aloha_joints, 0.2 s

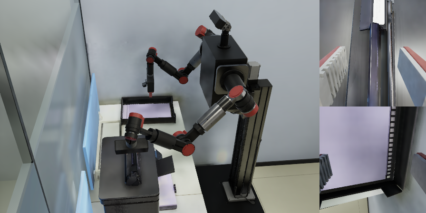R joints 125 -85 -88 -95 -16 129 -12, 356 -407 174, -1 -26 -96, -3 -96 26, 69. L joints -142 -74 87 -72 -54 122 73, 501 391 351, 1 -60 -80, -100 -2 0, 43. Camera 491 1562 1398, -8 -82 -56, -99 10 0
[-2.484, -1.290, 1.518, -1.253, -0.942, 2.134, 1.271, 0.61, 2.184, -1.483, -1.535, -1.661, -0.272, 2.247, -0.218, 0.99]

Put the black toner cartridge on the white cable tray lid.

[-2.465, -1.297, 1.519, -1.261, -0.936, 2.122, 1.276, 0.50, 2.178, -1.482, -1.531, -1.659, -0.269, 2.244, -0.219, 1.00]
